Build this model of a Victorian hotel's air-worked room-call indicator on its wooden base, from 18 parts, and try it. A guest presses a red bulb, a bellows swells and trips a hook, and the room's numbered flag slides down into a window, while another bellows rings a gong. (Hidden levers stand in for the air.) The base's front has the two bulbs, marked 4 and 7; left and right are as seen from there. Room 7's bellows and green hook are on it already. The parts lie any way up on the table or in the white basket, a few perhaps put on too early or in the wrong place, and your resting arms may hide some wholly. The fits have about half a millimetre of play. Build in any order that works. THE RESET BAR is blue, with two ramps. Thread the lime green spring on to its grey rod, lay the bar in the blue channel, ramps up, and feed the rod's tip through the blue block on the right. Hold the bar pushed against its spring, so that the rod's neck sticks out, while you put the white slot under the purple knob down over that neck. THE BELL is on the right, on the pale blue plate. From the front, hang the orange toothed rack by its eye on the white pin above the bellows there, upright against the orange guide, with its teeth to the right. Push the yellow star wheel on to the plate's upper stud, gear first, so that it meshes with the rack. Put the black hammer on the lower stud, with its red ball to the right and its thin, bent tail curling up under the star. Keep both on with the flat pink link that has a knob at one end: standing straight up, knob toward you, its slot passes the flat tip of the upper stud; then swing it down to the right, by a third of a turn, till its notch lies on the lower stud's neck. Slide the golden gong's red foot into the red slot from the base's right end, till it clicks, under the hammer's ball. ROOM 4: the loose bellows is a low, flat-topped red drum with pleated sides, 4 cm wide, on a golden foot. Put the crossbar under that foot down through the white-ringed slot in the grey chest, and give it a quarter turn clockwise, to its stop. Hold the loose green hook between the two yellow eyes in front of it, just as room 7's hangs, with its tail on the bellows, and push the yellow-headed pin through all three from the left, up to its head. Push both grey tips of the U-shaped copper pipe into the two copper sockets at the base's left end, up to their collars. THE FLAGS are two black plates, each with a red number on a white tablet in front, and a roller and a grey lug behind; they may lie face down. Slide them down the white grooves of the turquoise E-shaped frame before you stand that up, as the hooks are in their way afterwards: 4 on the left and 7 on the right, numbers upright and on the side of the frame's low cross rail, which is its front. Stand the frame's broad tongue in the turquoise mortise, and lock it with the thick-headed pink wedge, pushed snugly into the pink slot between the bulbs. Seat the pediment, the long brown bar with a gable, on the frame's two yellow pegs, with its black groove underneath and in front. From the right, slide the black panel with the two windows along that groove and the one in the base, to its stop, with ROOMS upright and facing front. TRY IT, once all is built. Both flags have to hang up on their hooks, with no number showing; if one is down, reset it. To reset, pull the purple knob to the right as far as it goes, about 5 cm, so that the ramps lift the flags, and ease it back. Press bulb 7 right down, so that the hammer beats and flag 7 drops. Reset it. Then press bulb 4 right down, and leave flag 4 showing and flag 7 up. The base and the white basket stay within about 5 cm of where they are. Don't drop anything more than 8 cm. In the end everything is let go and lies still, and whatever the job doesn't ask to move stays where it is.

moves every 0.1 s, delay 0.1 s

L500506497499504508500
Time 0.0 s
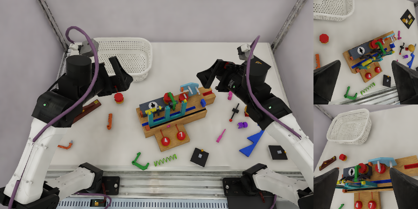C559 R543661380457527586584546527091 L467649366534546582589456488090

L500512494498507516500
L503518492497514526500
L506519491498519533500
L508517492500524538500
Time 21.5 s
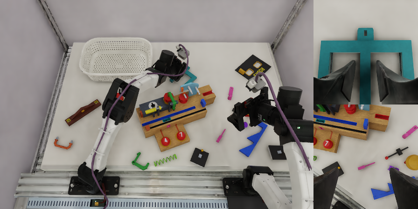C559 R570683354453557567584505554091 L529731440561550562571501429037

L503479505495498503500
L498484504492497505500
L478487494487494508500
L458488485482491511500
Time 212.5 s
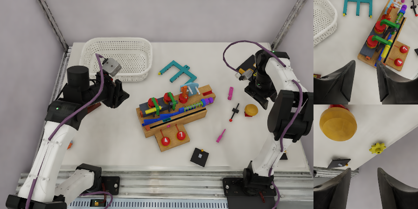C559 R622714377525596492576485563048 L470669367564544564573491432037

R560514489490492507500 L501492500
R548522490492494506500 L502491500503501499500
R526523489494494505500 L502491500503501499500
R511523489495495505500 L502492500503501499500
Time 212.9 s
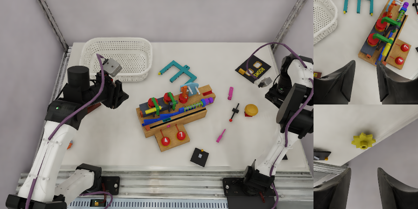C559 R640721373521596484576495565048 L470669367563544564573492433037

R501515490496496504500 L502493500
R498507493497497503500 L502495500
R498501496498498503500 L501496500
R498499495498499502500 L501497500
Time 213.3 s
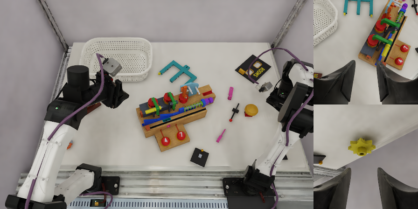C559 R641725372520597484574496567048 L470668366564543564573492432037

R497499494497499503500 L501497501
R497499493497499503500 L501497501
R497499493497499503500 L501497500
R497499493497500502500 L501498500
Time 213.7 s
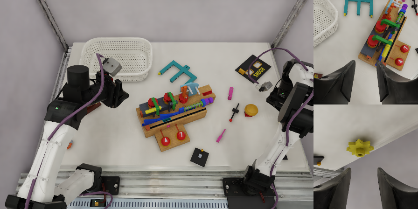C559 R641725372519597484573497568048 L470668367564543564573493432037

R498499494497500501500
R498499496
R499499498
hold
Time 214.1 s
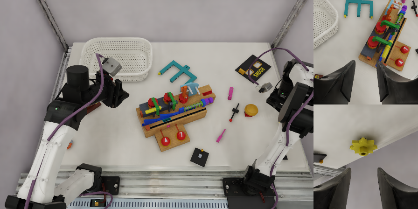C559 R640725370518597481573500568048 L470667367564542564573493432037

hold
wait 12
R503508502501500499500
R505517503502500499500
R505523501
